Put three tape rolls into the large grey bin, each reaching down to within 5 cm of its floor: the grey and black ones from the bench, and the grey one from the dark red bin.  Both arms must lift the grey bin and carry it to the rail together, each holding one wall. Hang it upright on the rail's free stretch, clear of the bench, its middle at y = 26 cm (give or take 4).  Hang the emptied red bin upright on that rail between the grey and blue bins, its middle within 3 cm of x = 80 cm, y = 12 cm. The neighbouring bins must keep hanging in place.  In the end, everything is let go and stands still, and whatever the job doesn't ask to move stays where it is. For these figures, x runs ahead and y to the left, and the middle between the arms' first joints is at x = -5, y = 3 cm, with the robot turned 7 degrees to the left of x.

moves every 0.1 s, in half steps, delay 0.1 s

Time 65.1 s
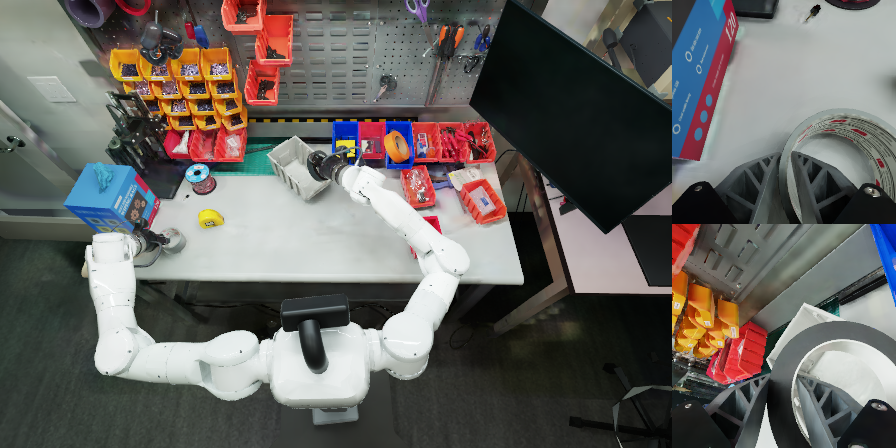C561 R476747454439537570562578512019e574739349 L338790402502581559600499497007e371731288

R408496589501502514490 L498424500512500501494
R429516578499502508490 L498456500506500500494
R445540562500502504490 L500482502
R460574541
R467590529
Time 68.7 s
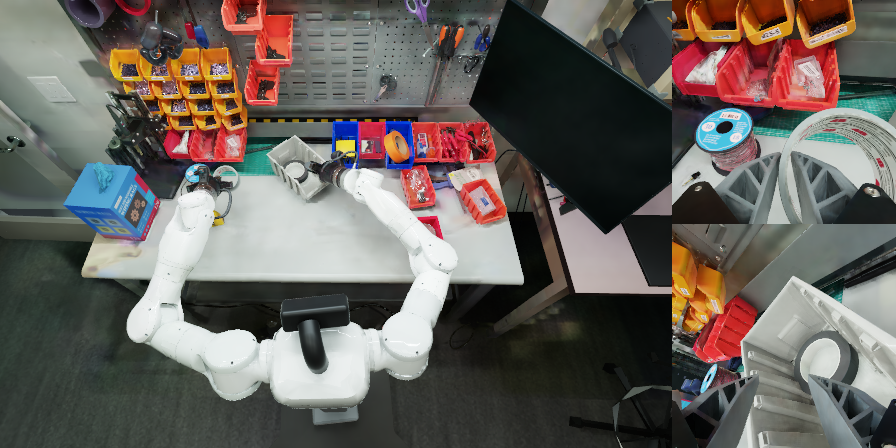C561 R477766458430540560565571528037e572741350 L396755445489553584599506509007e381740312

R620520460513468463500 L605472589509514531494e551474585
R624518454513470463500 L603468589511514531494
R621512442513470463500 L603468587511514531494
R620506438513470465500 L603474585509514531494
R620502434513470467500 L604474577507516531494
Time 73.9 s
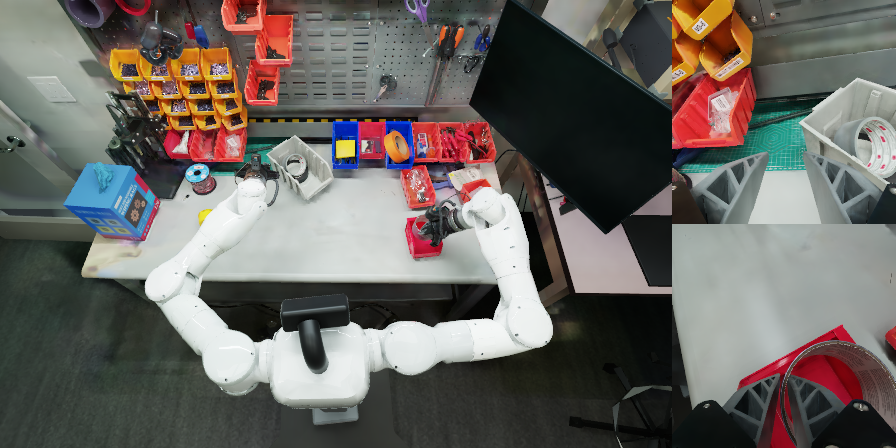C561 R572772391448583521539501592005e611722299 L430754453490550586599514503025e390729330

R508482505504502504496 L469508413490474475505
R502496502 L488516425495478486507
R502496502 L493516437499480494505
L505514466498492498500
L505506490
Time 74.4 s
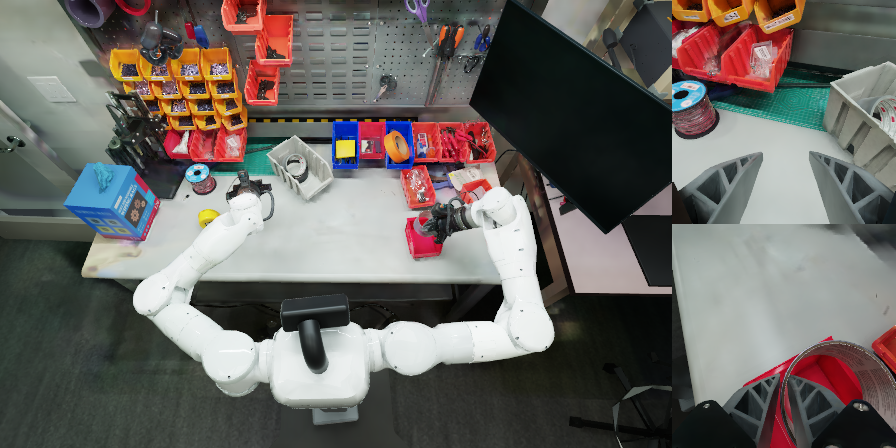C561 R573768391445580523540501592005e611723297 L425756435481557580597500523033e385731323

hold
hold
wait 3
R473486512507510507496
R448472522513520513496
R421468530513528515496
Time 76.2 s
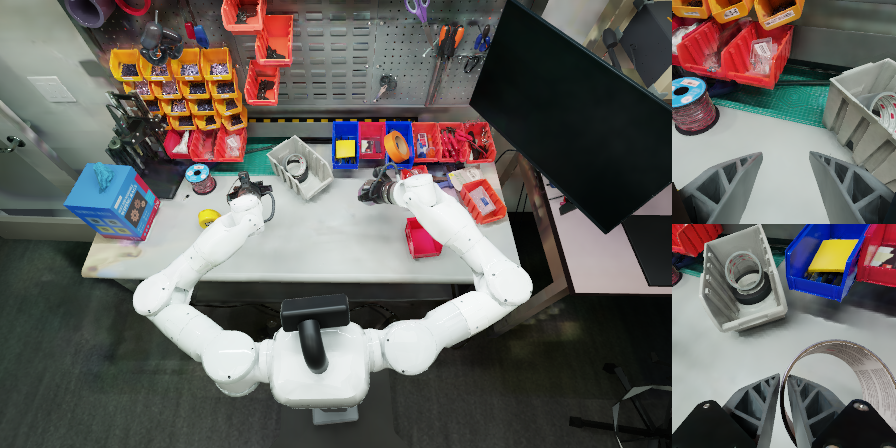C561 R521759426452569554585524546005e601716324 L425756434481558580597500523034e385731323

R388506569481528510496
R388508571483530511496
R388508569483532511496
R388508569483534513496
R386506569485536513496
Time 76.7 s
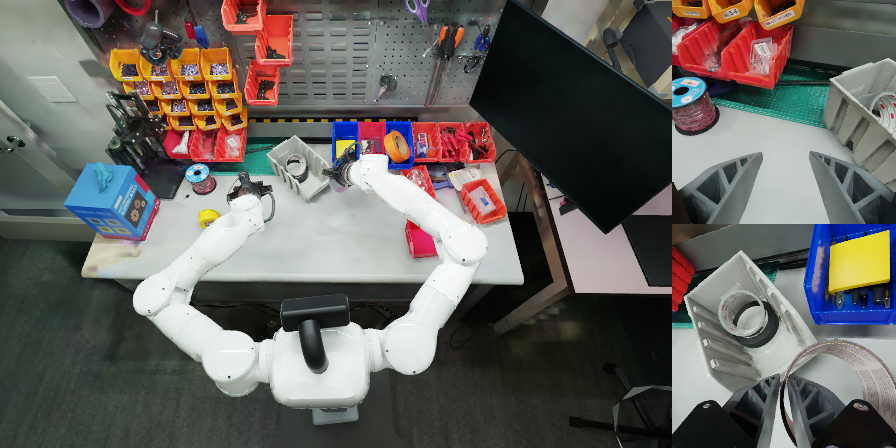C561 R495759445460572556591539514005e578711347 L425756434481558580597500523034e385731323

R392514563487534511496
R397522558489532511496
R420548549493520507496
R436566541496510504496
R461580531496506500496
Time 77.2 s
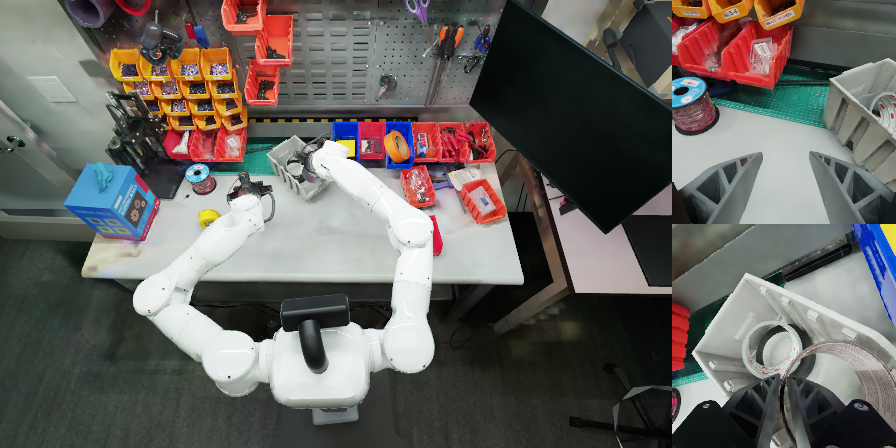C561 R472764460467573560587548488005e549713359 L425756434481558580597500523034e385731323

R470578522e443548505
R483570513e466542503
R486560503
R494544501
R498536500
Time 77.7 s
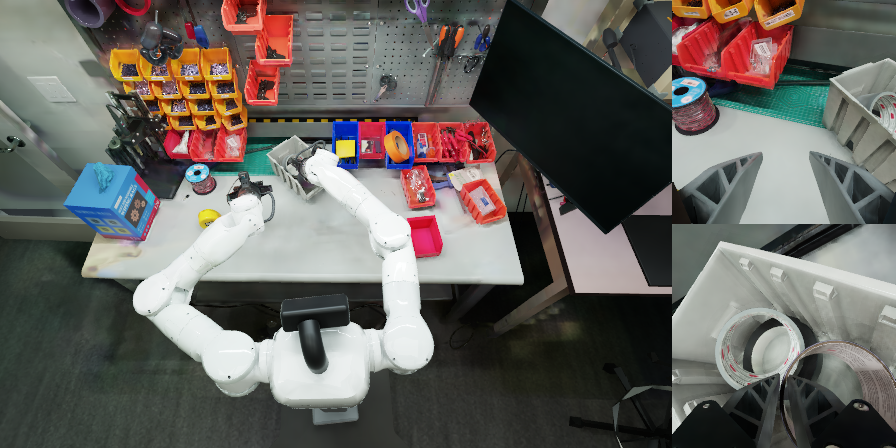C561 R467778465468574559586548486005e537721360 L425756434481558580597500523034e385731323

R500522500
R500512498
R500506498
R500506498
R502506498
R500506498
hold
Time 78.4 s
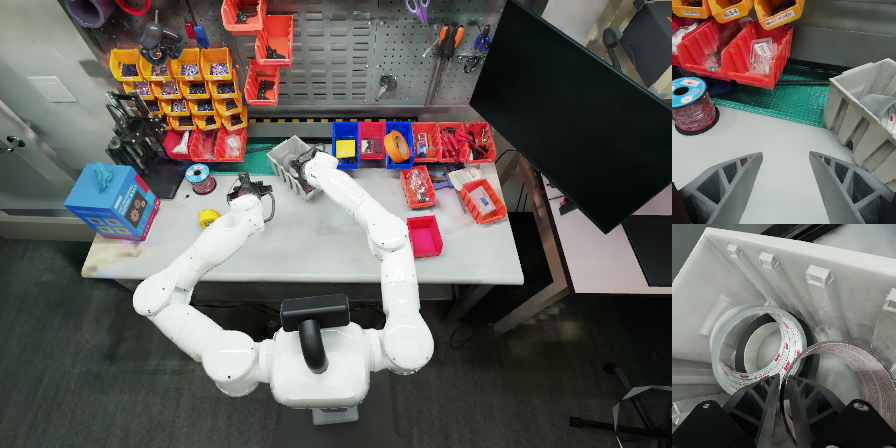C561 R466782466469574559587548486005e536723360 L425756434481558580597500523034e385731323

hold
hold
hold
R500500500500500500519
R500500500500500500519
R500500500500500500514
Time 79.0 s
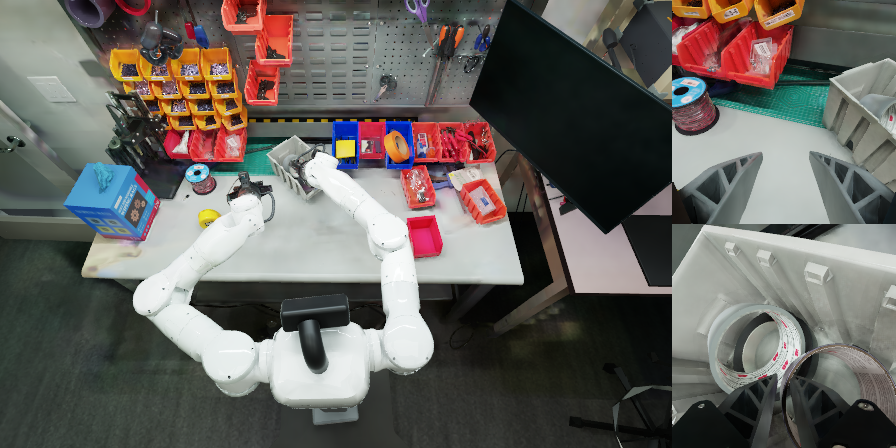C561 R467782465469574559587548486015e536723360 L425756434481558580597500523034e385731323

hold
hold
hold
hold
R507484489
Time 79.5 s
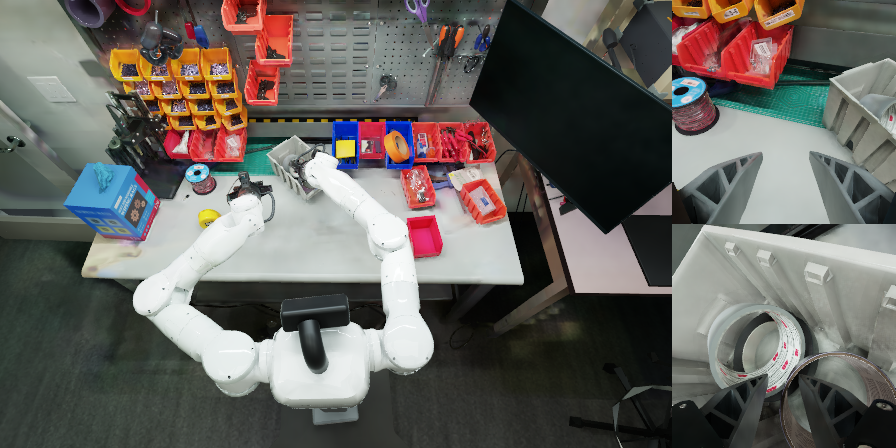C561 R467782465469574559587548486023e537722360 L425756434481558580597500523034e385731323

R512468477
R521432470
R525410464
R529400464506496500500
R531404466510494499500 Le496484498
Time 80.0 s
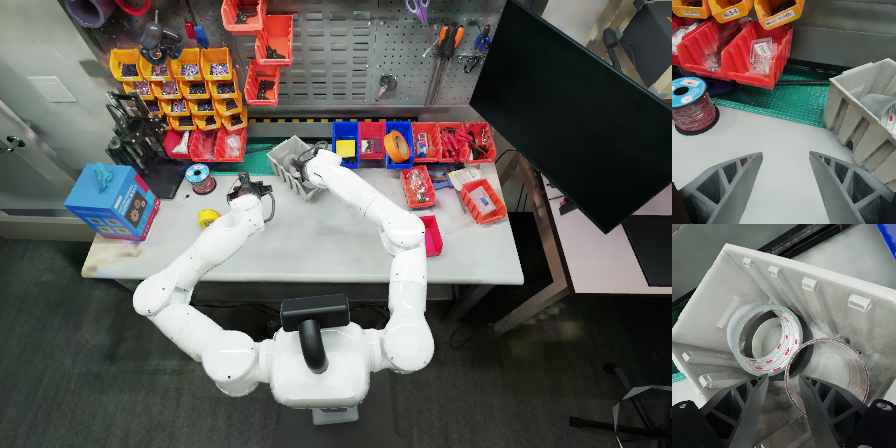C561 R470770458469575559587547486023e548718359 L425756434481558580597500523034e385731323

R540444475523488494500 Le496482498
R544478482535480489500 L494496500
R552516480538476483500
R554528480538476483500
R554536480537476485500e586534461 L533510511500492500500
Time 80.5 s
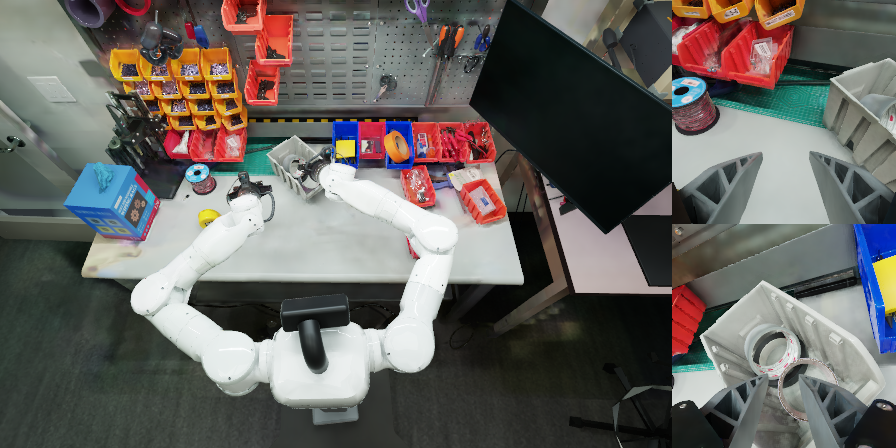C561 R479761453464560572591539512023e568715354 L425756434481558580597500523034e386729324

R554536480537476485500e580536458 L567518520500484500500
R554538478537476485500 L607524535500476500500e606490603
R554538478538476483500 L617524546500468500500e639460612
R552536480535478485507 L614512556500464502500
R549534484533480487507 L597500562502458504500
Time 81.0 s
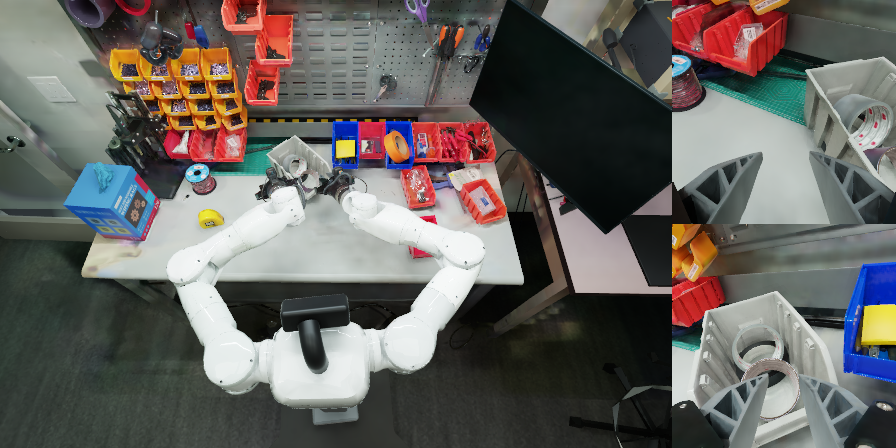C561 R489767449453537580588515545024e585722344 L446763441466559573590498543034e407726342

R541528487525486490507 L566484556503464506500e677432545
R535526491517490491500 L547482544503472506500
R518512496508494495500 L518488526504484504500
R512508501 L505496506
R506500502 L494500501
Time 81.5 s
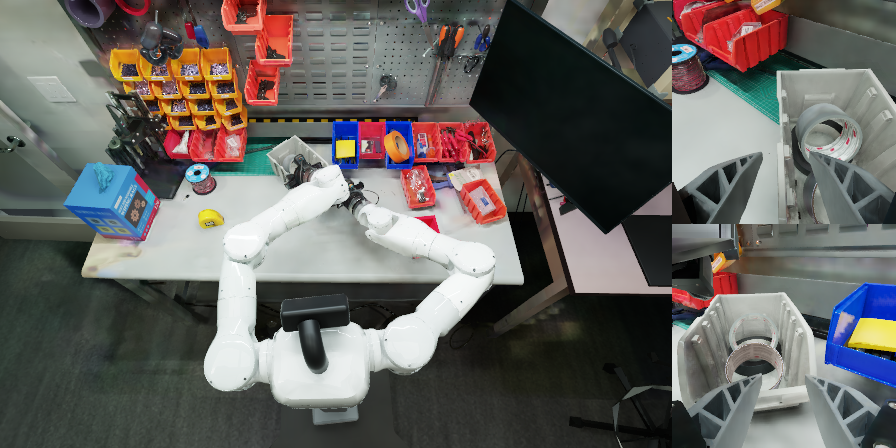C561 R496772446446526580583500556032e591725338 L460762451449558564578500562034e440715352

R506498502 L494498501
R504498502 L494498501
R504498502 L496498500
hold
hold
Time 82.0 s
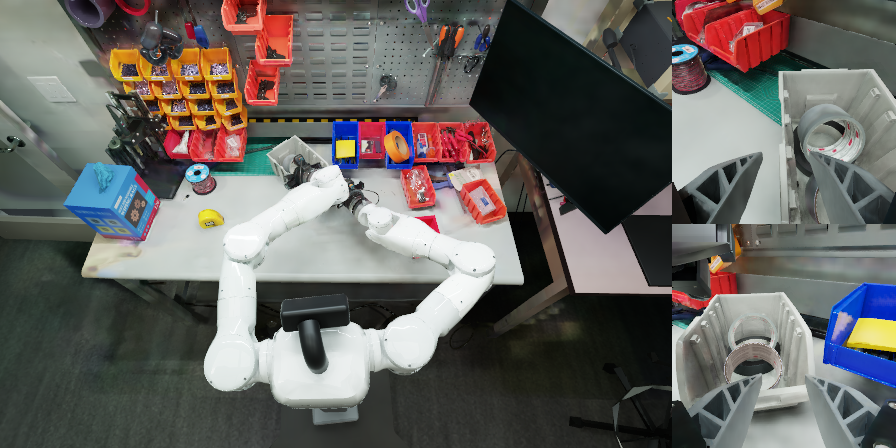C561 R496772446446526580583500555032e591725338 L459762451448557564578500563034e440716352

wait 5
L491518511500498500500
L482536523
L482550523
L487550517498498500500
L491548511e514510501
L491546509e510506501
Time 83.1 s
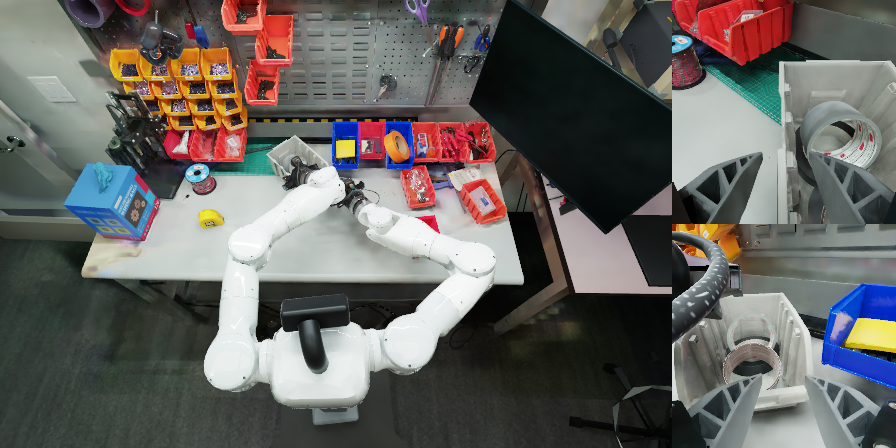C561 R497771447447526580583500555032e592725338 L456771455448558563577500564034e442719352

L493524507500500502466
L498508504500500500466
L502504500500502500480
L502504500
L502504500
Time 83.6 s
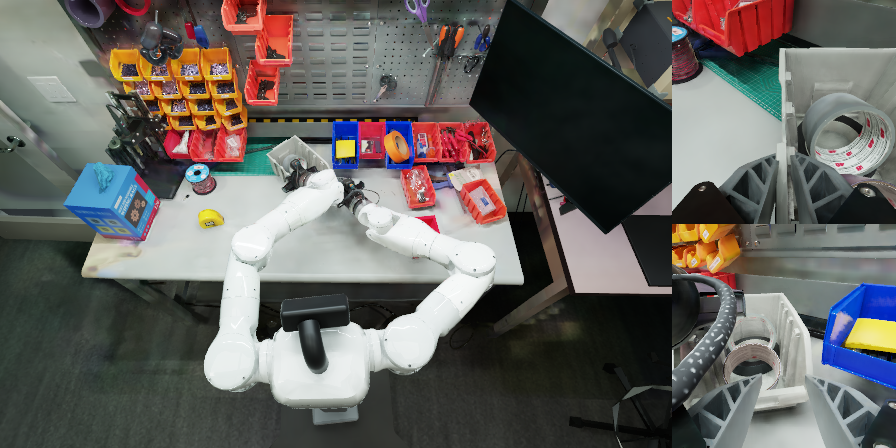C561 R497771447447526580583500555032e591725338 L455774457447557563576500564004e443720352

L502504500
R496502506 L498504496500506500497
R491504511 L493504491500512500497
R483506513 L487504489498514500497
R481510510 L483504487498516500497
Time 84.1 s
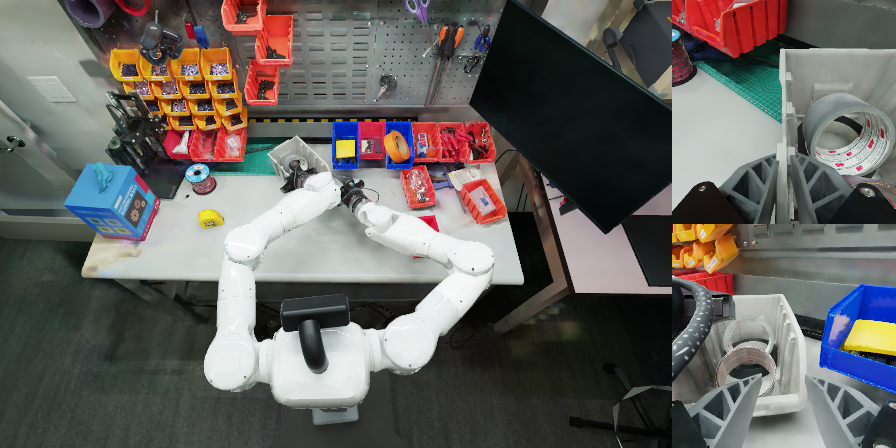C561 R496772448447526581584500555032e590725339 L454774456451557566580499560004e437718352

R481508510500500502500 L481504486498516500497e443472491
R483508511 L481504488498514502497e453470490
R478510520 L487502491498508502497
R476512528 L493502493
R471514530 L496504496
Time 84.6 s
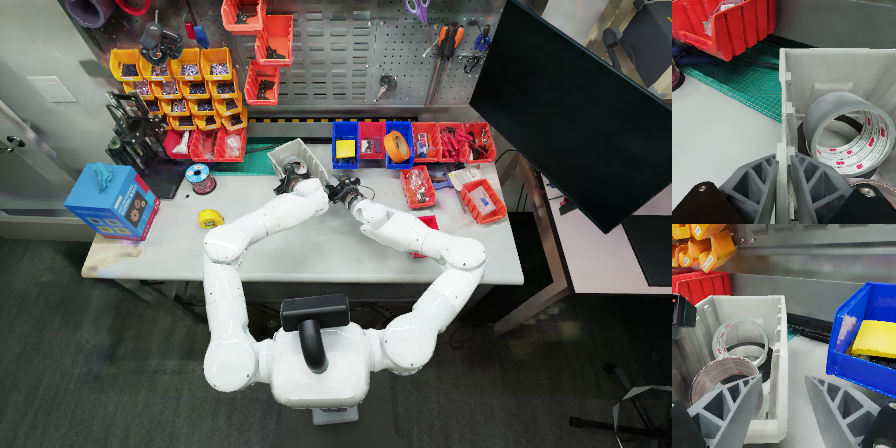C561 R493773453447526581584500554032e586726343 L451775454459557571586499551004e427714350

R471514530 L498504498
R471514530 L498504498e508484499
R471514532 L498502498e508480499
R478510518500500500468
R488506503500500500468
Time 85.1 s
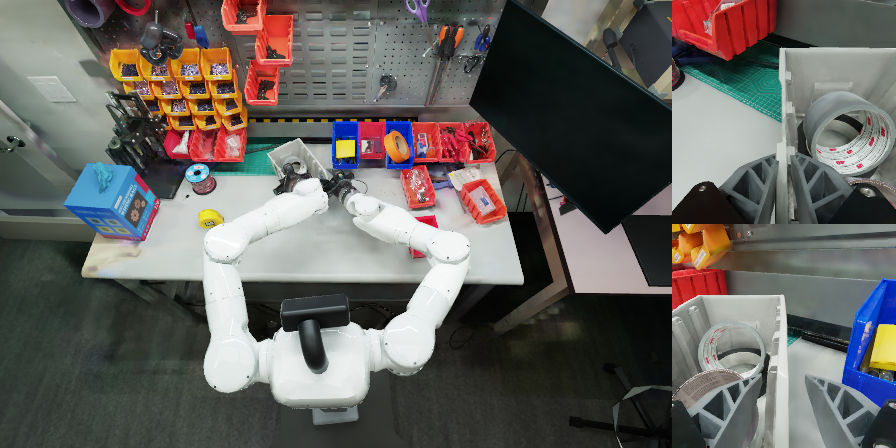C561 R487776461448526581584500554019e578728349 L451775454459558570586500551004e427712350

R494502498500498500482
hold
hold
hold
R500482500 L498482500
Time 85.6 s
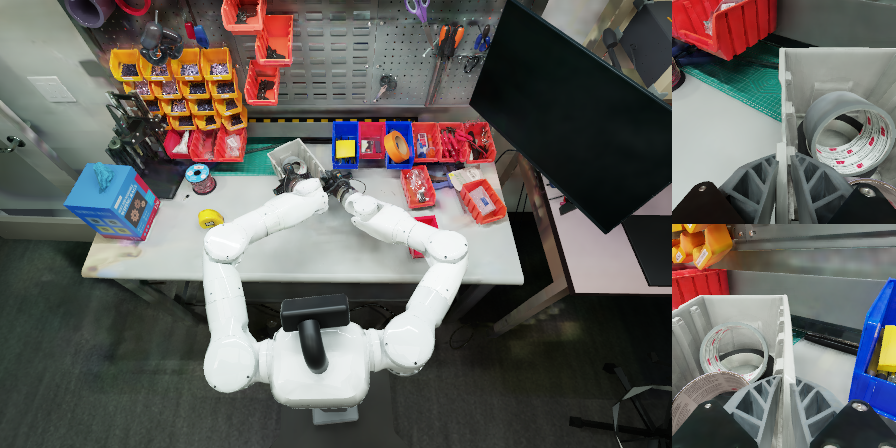C561 R486776461447526581584500555004e578728349 L451775454459558570586500551004e427711350

R500462500 L498462500
R500444500 L498444502
R502434504 L500432506
R502454504 L500452506
R502474504 L500474506e506480497
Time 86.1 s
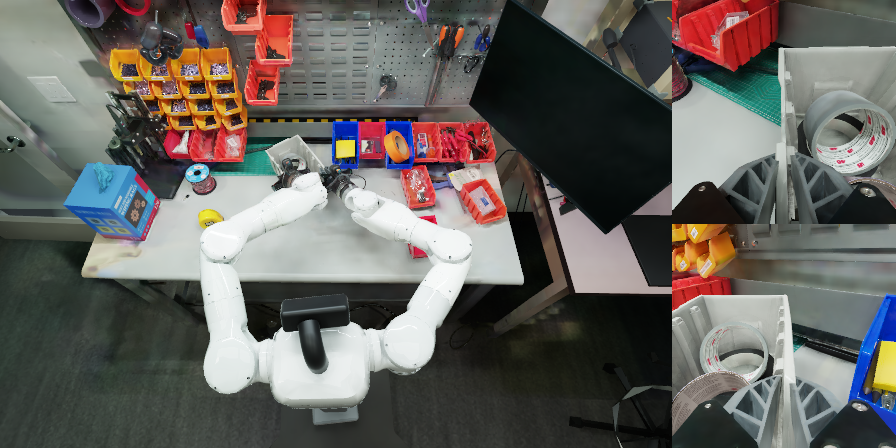C561 R486769460447527580583500555004e579725349 L451768453459559569586501551004e427708349

R502488504 L500488504e506486499
R502488504 L500484506
R502490504 L500486506
R502492504 L500488506
R502494502 L500490504
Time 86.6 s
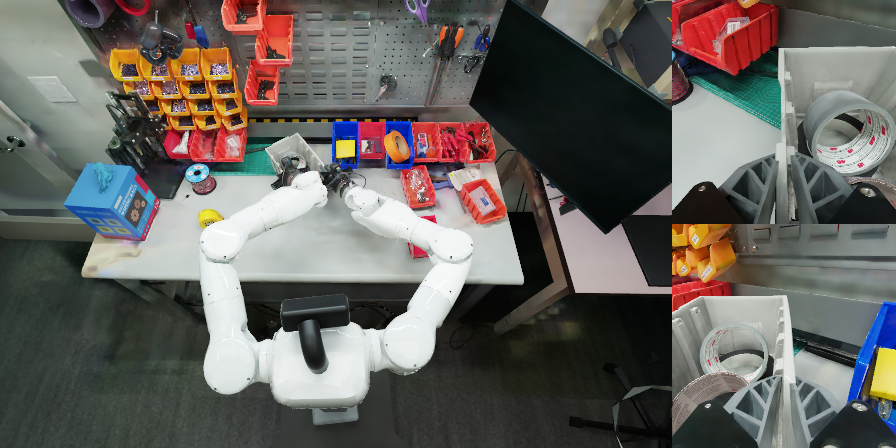C561 R486767461447527580583500555004e579724348 L451766453459559570586500551004e427706349

R502496502 L500494502
L498496502
hold
hold
R486500499500508500497 L483496509500506500497
R472498498500518500497 L468494517500514500497
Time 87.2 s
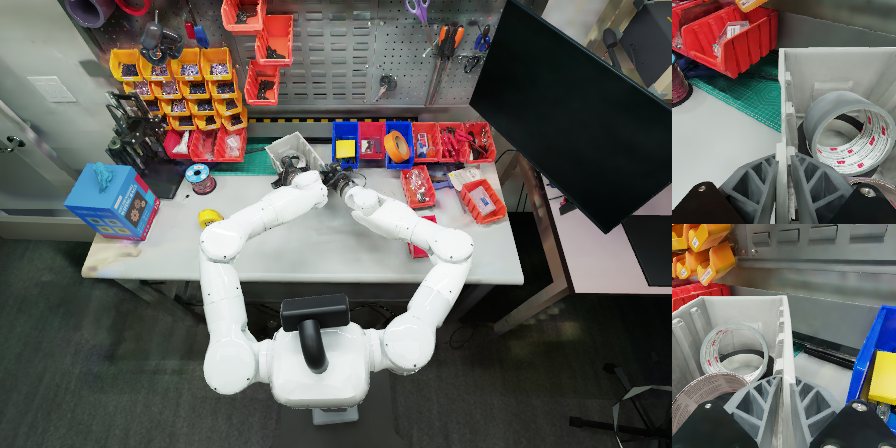C561 R486766461448526581584500554004e578724349 L451765454460558571587500550004e426706348

R452496492498524500497 L448492524500522500497
R443496491498526500497 L440494527500528500497
R435496491498528500497 L435494529498528502497
R435498491498528500497 L435494531498528502497
R432494494498528498497 L437492533498528500497
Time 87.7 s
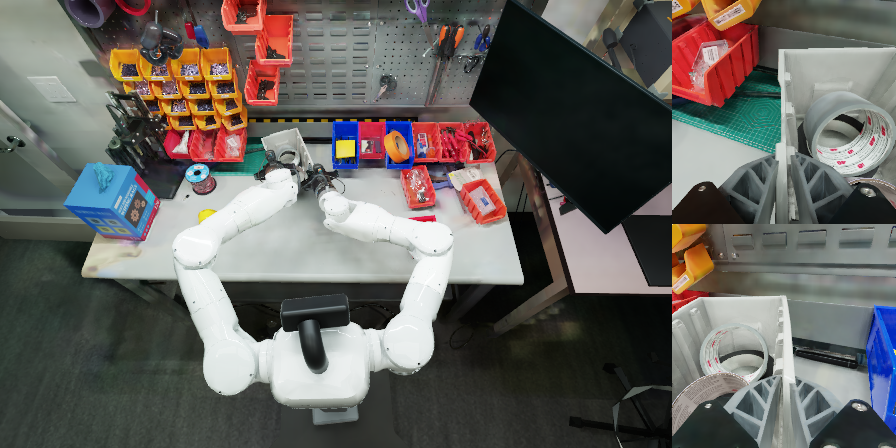C561 R476764460468526591595501533004e564725355 L440763462477558578596500528004e411704343

R430494494500528498497 L435492533498526500497
R430494496500528500497 L437490533500526500497
R428496496498528500497 L439492535500526500497
R434496502498526500497 L443494535498524500497
R439496507500522498497 L451494538498522500497
